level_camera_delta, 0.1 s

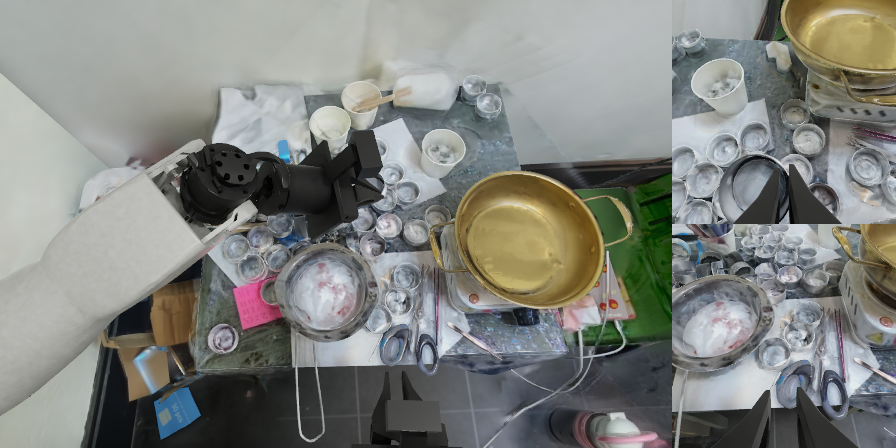R 49 483 -3, 1 54 84, 100 0 -2, 16. L 31 465 228, 78 59 21, 20 8 -98, 5. Camera 600, -4 93 38, 100 4 0

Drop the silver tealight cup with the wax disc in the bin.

R502498501500500500501 L484495502499471492495
